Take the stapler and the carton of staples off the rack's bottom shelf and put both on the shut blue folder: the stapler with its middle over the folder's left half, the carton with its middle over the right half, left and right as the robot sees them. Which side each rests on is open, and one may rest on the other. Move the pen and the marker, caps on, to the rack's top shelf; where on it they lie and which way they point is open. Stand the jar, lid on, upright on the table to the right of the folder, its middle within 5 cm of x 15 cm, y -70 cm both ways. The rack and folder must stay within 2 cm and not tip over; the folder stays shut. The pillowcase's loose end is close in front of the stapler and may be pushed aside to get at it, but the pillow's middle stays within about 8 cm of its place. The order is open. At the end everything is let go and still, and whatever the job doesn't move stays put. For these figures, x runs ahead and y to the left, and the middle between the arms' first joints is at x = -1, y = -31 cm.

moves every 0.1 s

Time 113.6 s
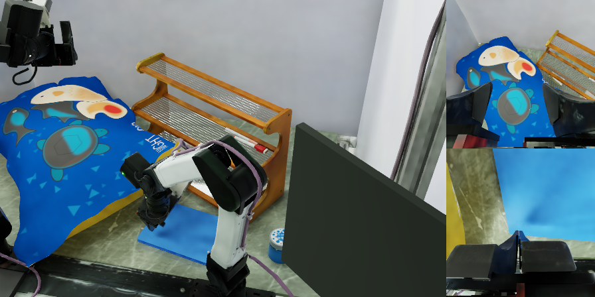C538 R453749489496589545585527454000 L399648535509528596600496492088

R491501509504510503500
R492500509504509503500
R495500509504507502500
R498500508504505501500
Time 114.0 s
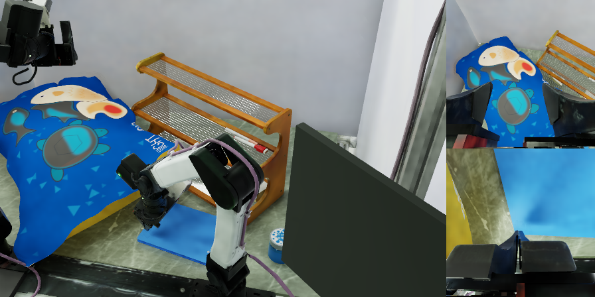C538 R451749489495589545580530448000 L399648535509528596600496492088

R500500507504503499500
R501500507504502498500
R501500507504501498500
R501500507504501498500
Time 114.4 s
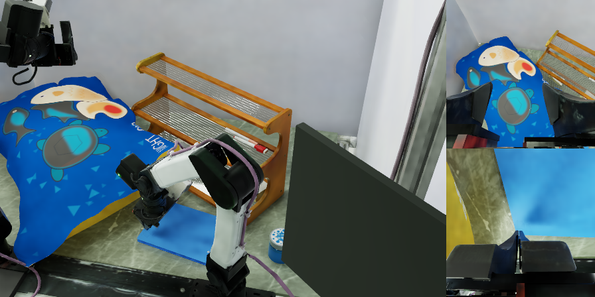C538 R451749490496589546579531447000 L399648535509528596600496492088

R501500506503501498500
R501500504
R500500502
hold
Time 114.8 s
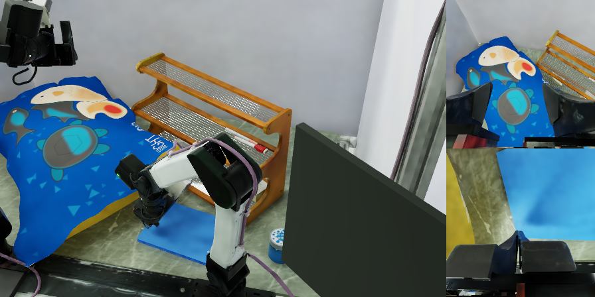C538 R451749491498588548579531447000 L399648535509528596600496492088

hold
R491501501500506505500
R483502502500513509500
R477504504500516511500
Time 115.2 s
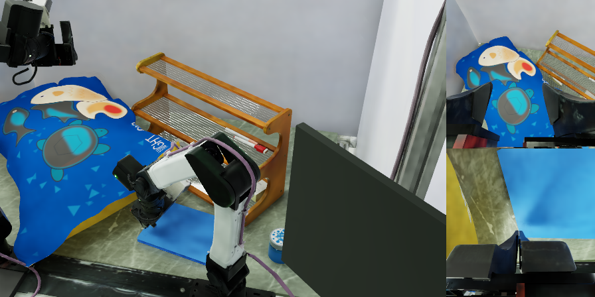C538 R448750492497587549575534443000 L399648535509528596600496492088

R476505505500517511500
R481508508500512509500
R485511509501508506500
R490514509500503503500
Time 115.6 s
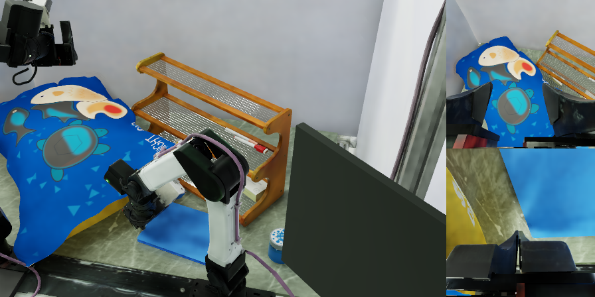C538 R443753493497587549566539436000 L399648535509528596600496492088

R492515509
R495512507
R497508505
R500504501
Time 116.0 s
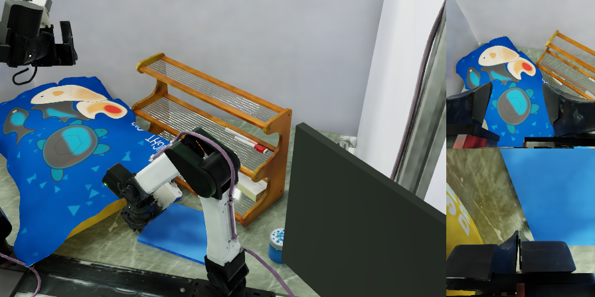C538 R440756495496587550565540436000 L399648535509528596600496492088

R503503498499500500500
R507504494
R510505490
R512505488
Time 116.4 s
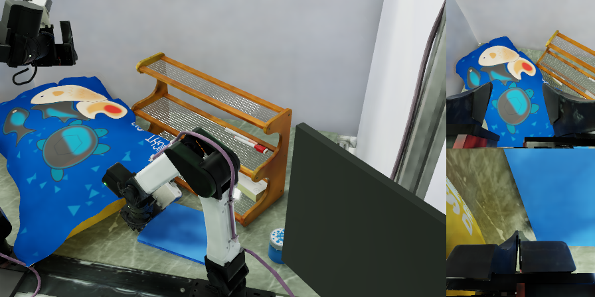C538 R440756496495586550565541436000 L399648535509528596600496492088

R515505486
R516504483
R515502483
R515501483
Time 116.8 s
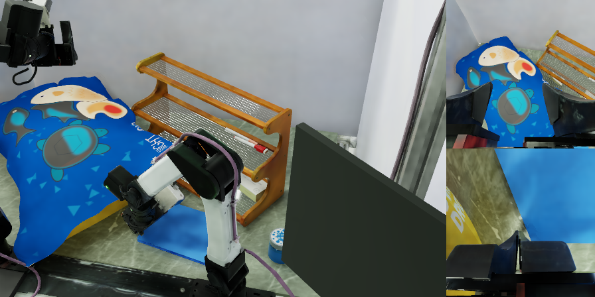C538 R442756493495587550565541436000 L399648535509528596600496492088

R516503483
R517504482498501497500
R517505482498501497500
R518505481497501497500
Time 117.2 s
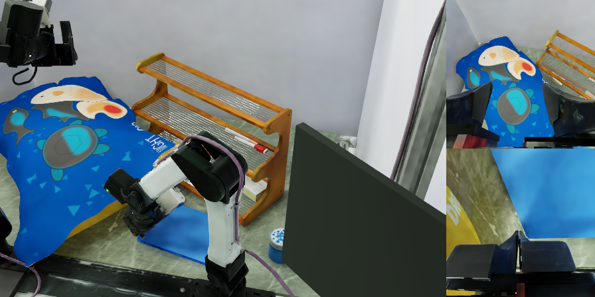C538 R443756490495586550565541436000 L399648535509528596600496492088

R520506481497500496500
R521506481497500496500
R521506480497500496500
R522507480497500496500
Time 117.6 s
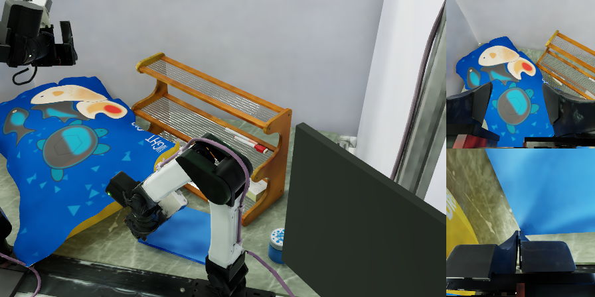C538 R444755488494586551564542436000 L399648535509528596600496492088

R522508480496501495500
R522509482496501495500
R521509483496501494500
R522509482496500495500
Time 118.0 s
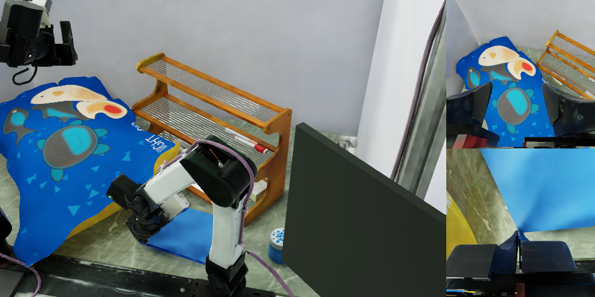C538 R445755485495586550564542436000 L399648535509528596600496492088

R521509484497500495500
R520508485497500495500
R515508488497499496500
R512507489497498497500
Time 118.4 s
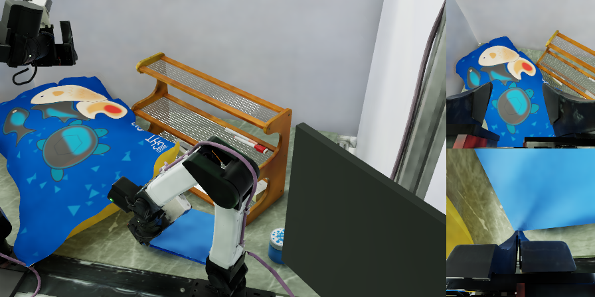C538 R447756484495586550565541436000 L399648535509528596600496492088

R512507490497498497500
R512507490497499497500
R512507490497499497500
R512507490497499497500
R512507490497499497500
R512507490497499497500
R511507491497499497500
R509506493497499497500
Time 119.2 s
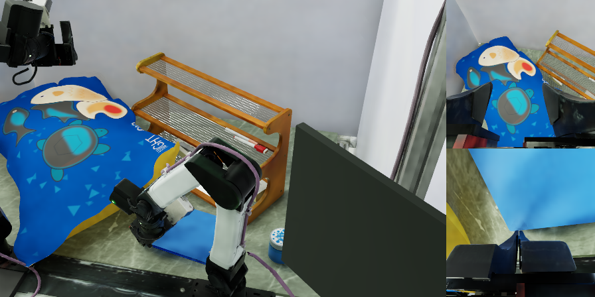C538 R449757482496587549565539435000 L399648535509528596600496492088

R506504495497499498500
R501501498
hold
hold
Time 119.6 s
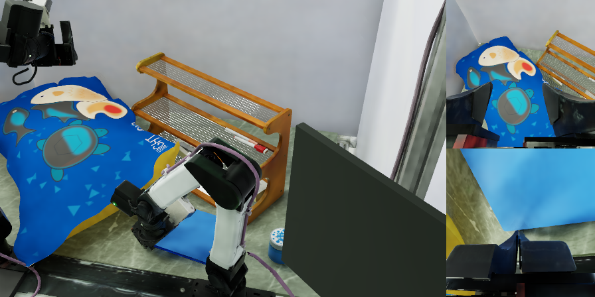C538 R450757481497588548566537435000 L399648535509528596600496492088

hold
hold
hold
hold
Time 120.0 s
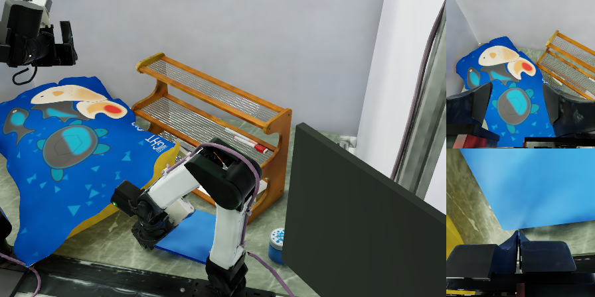C538 R450758481497588547567537435000 L399648535509528596600496492088

R499499501
R499499501
R499499501
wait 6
R501497499500500499500
R502495498
R502490497500501498500
R502485498
R495483506
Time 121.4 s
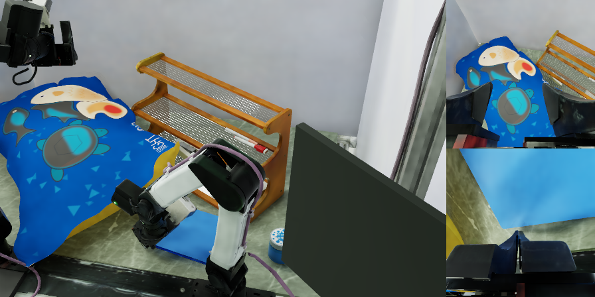C538 R451756480498589546567536435000 L399648535509528596600496492088

R486482514501500500500
R479486523503499501500
R477494528503498500500
R480504528502498499500
